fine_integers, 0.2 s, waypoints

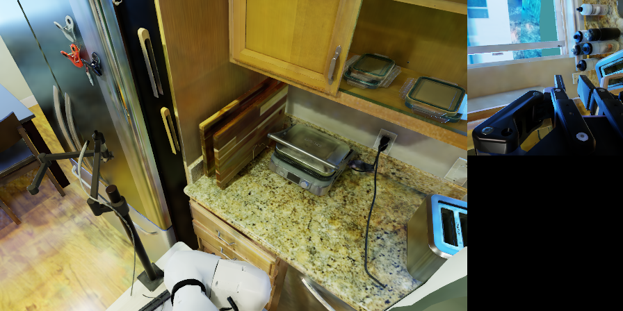R 255 -529 703, 88 -26 -40, -38 12 -92, 18. Camera -203 -220 1051, 55 45 -70, 62 -78 -1
25479,-52851,70267,-12986,17581,-11428,1798

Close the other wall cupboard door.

26324,-51953,70242,-12779,17497,-11699,1809
